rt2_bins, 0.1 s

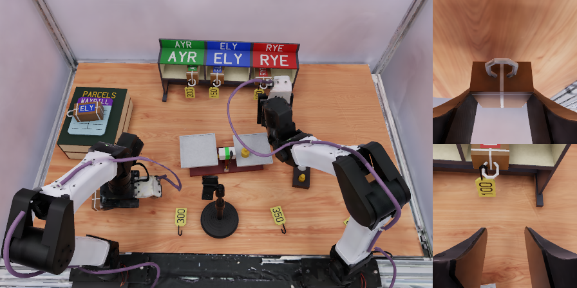R 457 -140 129, 95 -3 -32, -1 -100 6, 45. L 183 332 57, -1 21 -98, -99 -14 -2, 52. Camera -164 16 965, 50 1 -86, 2 -100 0

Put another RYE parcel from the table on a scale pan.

0 128 128 128 128 128 128 127 137 114 138 109 115 138 145
